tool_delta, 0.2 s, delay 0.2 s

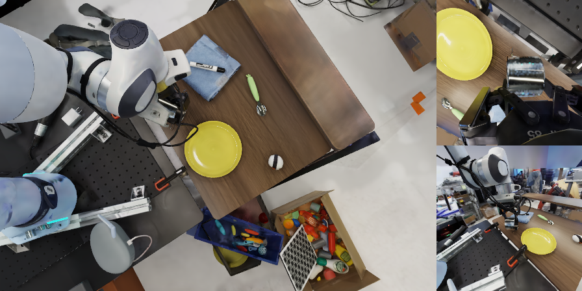R -147 809 244, 4 100 -8, -92 7 40, 70. Camera 906, 0 99 14, 100 0 0

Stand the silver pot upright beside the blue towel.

R490499515500499500460
